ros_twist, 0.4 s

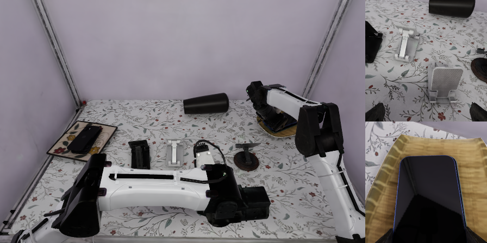R 558 -378 48, 33 -59 -74, -89 -45 -4, 72. L 200 -42 148, 85 11 -52, 18 -98 8, 94. Camera -172 1 668, 76 3 -65, 3 -100 -1

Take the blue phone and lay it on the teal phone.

right_twist: {linear: {x: -0.001, y: -0.001, z: 0.001}, angular: {x: -0.01, y: 0.01, z: 0.00}}
right_gripper: {position: 0.031}
left_twist: {linear: {x: 0.000, y: -0.002, z: 0.002}, angular: {x: 0.00, y: 0.00, z: -0.01}}
left_gripper: {position: 0.094}
